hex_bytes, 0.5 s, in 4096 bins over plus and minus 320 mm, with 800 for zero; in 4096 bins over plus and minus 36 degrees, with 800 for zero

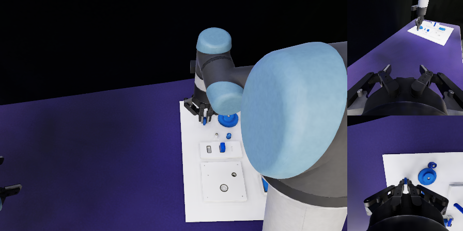R 92 765 557, 0 100 0, 100 0 1, 9. L -373 665 325, 57 64 51, 66 0 -75, 85. Camera 803, 0 81 59, 100 0 0

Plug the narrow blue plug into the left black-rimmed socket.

7FF8007B98007FE808FB3800800800800800800003
